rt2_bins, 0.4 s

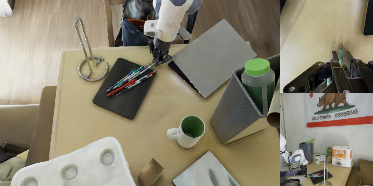R 629 96 23, 13 -14 -98, 71 70 0, 19. Camera 1281 112 974, -45 -6 -89, -14 99 0

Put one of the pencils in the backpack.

0 129 128 128 129 128 127 255
